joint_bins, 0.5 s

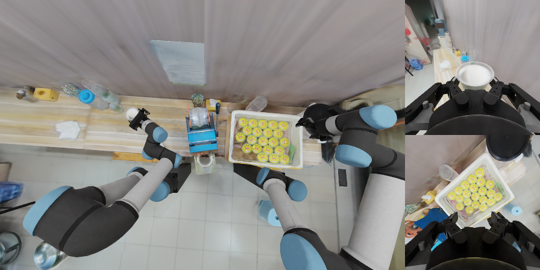R joints -204 -117 115 -89 -90 18, 330 -399 617, 3 0 -100, -68 -74 -2, 85. L joints -206 -93 147 -165 -25 -68, 458 577 505, 52 75 -40, 82 -57 0, 75. Camera 215 137 1280, 15 1 -99, 0 -100 -1

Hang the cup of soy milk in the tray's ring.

128 128 128 128 128 128 255 112 107 108 241 127 49 225
